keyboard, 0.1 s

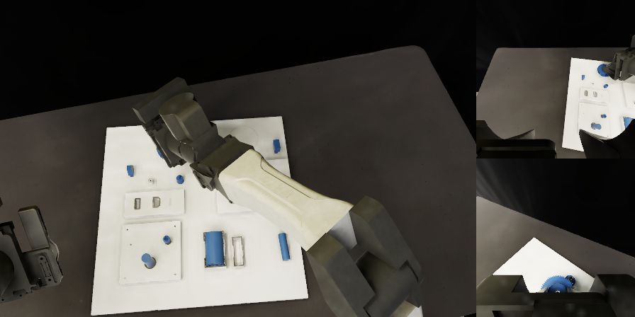R -137 694 383, -55 56 62, 75 0 66, 30. L -291 544 121, -18 70 69, 97 1 24, 74. Camera 754, 0 89 45, 100 1 0

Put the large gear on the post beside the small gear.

R> f1 x30
